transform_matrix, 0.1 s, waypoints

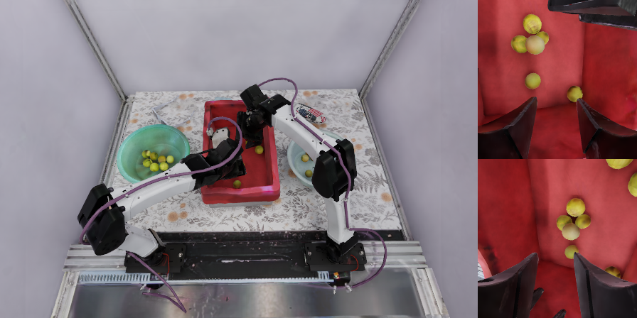R 363 7 165, 26 37 -89, 0 -92 -38, 43. L 259 27 164, 64 -27 -72, 2 -93 37, 46. Camera -167 17 956, 50 0 -86, -1 -100 -1
right matrix: 0.966 0.002 0.259 0.363 -0.097 -0.924 0.370 0.007 0.240 -0.382 -0.892 0.165; gripper: 0.043
left matrix: 0.772 0.017 0.635 0.259 0.246 -0.930 -0.274 0.027 0.586 0.368 -0.722 0.164; gripper: 0.046

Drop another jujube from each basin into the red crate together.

right matrix: 0.966 -0.011 0.260 0.363 -0.108 -0.926 0.362 0.000 0.237 -0.378 -0.895 0.177; gripper: 0.044
left matrix: 0.778 0.013 0.628 0.262 0.243 -0.928 -0.282 0.035 0.579 0.372 -0.725 0.174
